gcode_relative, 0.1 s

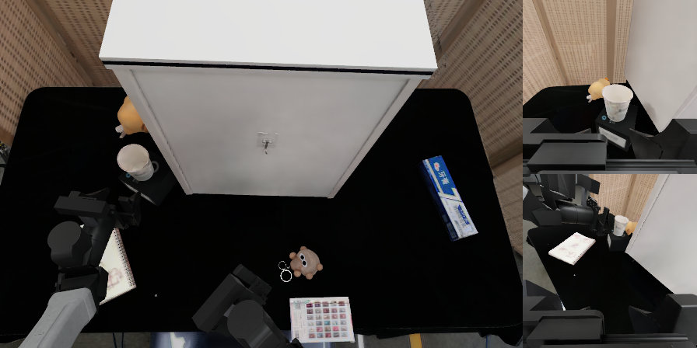R 266 47 160, 53 62 -58, 82 -55 15, 74. L 448 341 125, 97 1 -23, 1 -100 1, 73. Camera 239 -1 906, 36 2 -93, 13 -99 3

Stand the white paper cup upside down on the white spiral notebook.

T1 G91 G1 X0.0 Y0.0 Z0.0 A0.0 B0.0 C0.0 S74.0
T2 G91 G1 X1.4 Y-1.0 Z0.6 A0.1 B-0.3 C-0.3 S74.0
